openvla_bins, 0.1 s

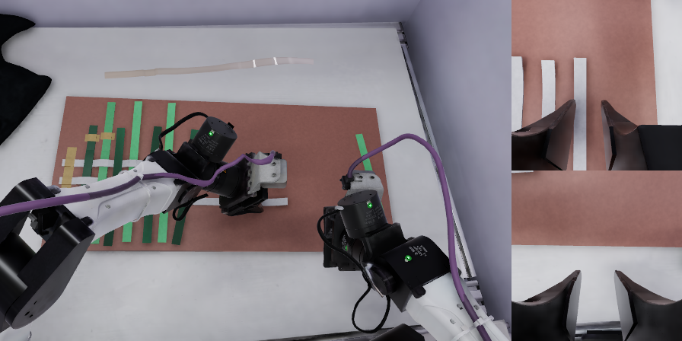R 147 138 795, -12 -9 99, 99 1 12, 35. L 7 57 851, 77 28 58, 2 89 -45, 31. Camera 847, 11 -39 -91

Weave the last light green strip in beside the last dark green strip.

137 129 130 128 128 128 96 131 130 132 127 128 128 86
